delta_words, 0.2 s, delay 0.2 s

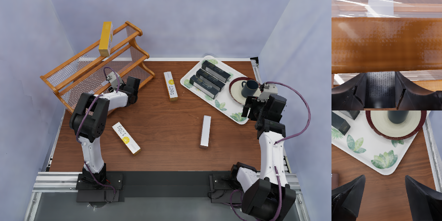R 399 785 454, 13 57 81, 99 0 -16, 67. L -252 906 614, -61 50 61, 69 -4 72, 37. Camera 966, 1 87 49, 100 -1 0

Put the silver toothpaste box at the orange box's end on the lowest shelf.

R right 0 tipaway 0 open 1 L left 8 down 9 near 6 ccw 1 tipleft 3 close 37
